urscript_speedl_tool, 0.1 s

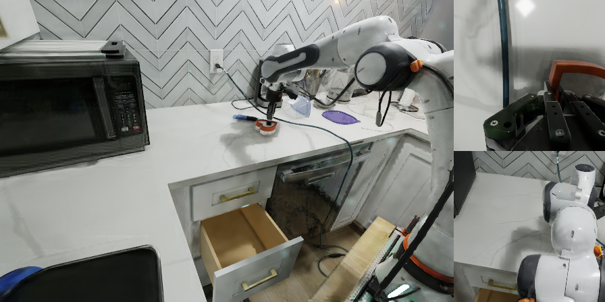R 236 445 984, 0 100 0, -32 0 -95, 7. Camera 477, 3 54 84, 100 -6 0

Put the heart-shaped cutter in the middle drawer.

speedl(in_tool([0.014, 0.128, -0.139, 0.00, 0.02, 0.40]), a=5)
rq_move(254)
